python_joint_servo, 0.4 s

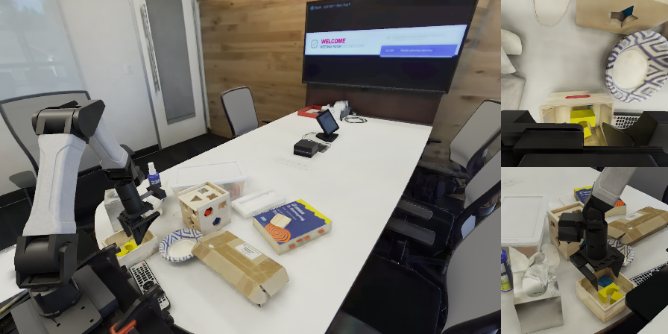R joints 42 131 69 -30 9 46, 234 220 63, 8 -14 -99, -6 -99 13, 74. Camera -10 -493 640, 70 56 -45, 62 -79 -2
arm.servo_j([0.738, 2.288, 1.200, -0.516, 0.152, 0.799])
arm.gripper.move(0.074)

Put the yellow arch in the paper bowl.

arm.servo_j([0.750, 2.380, 1.216, -0.459, 0.154, 0.807])
